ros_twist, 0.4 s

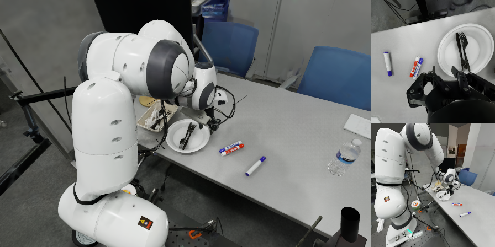R 560 51 99, 1 -1 -100, 18 98 -1, 57. Camera -69 -267 866, 58 40 -71, 50 -86 -8

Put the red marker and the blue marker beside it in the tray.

twist: {linear: {x: 0.018, y: -0.134, z: -0.019}, angular: {x: 0.00, y: 0.00, z: -0.60}}
gripper: {position: 0.058}
